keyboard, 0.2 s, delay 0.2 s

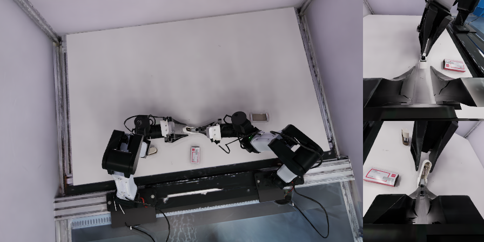R 89 1122 193, -95 31 2, -9 -33 94, 11. L 14 1116 194, 99 9 13, 14 -2 -99, 37. Camera 1163, 0 98 20, 100 0 0

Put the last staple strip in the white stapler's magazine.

R> f1 w2 k6 j1 x7
